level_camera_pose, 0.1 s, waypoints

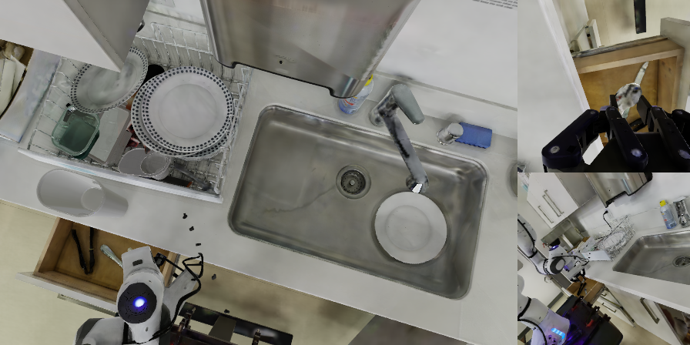R -298 1041 -66, -20 98 9, -48 -2 -87, 33. Camera 1077, 0 98 21, 100 0 0
R426760233480598509452498413033

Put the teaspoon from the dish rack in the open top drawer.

R409767234481598511448500414000
